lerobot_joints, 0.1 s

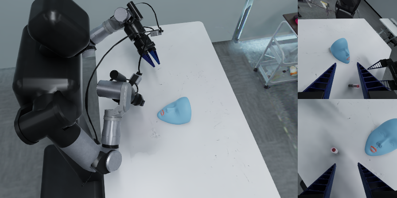R joints -32 -18 46 -131 -23 98 -73, 281 50 136, 33 43 -84, 80 -60 1, 56. L joints -13 29 22 -112 80 86 106, 400 186 229, 47 -74 -48, -57 -67 48, 55. Camera 230 -629 1144, 9 55 -83, 99 -16 0
{"right_j1.pos": -32.0, "right_j2.pos": -17.8, "right_j3.pos": 46.5, "right_j4.pos": -130.8, "right_j5.pos": -22.7, "right_j6.pos": 98.3, "right_j7.pos": -72.8, "right_grip.pos": 54, "left_j1.pos": -12.6, "left_j2.pos": 29.0, "left_j3.pos": 22.4, "left_j4.pos": -112.0, "left_j5.pos": 80.5, "left_j6.pos": 86.1, "left_j7.pos": 106.3, "left_grip.pos": 53}

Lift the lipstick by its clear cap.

{"right_j1.pos": -35.5, "right_j2.pos": -17.3, "right_j3.pos": 49.7, "right_j4.pos": -128.4, "right_j5.pos": -24.4, "right_j6.pos": 97.7, "right_j7.pos": -71.6, "right_grip.pos": 50, "left_j1.pos": -13.3, "left_j2.pos": 29.2, "left_j3.pos": 22.6, "left_j4.pos": -110.4, "left_j5.pos": 82.0, "left_j6.pos": 86.8, "left_j7.pos": 107.0, "left_grip.pos": 50}
